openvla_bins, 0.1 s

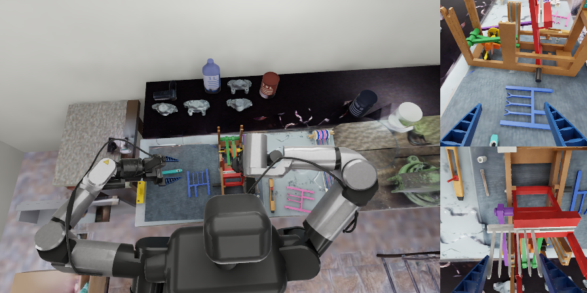R 100 73 972, 1 18 98, -100 7 0, 59. L -179 96 1029, 85 0 52, 23 89 -39, 72. Camera 1133, -2 -39 -92

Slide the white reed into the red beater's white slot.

122 128 128 128 128 128 47 128 128 128 128 128 128 184
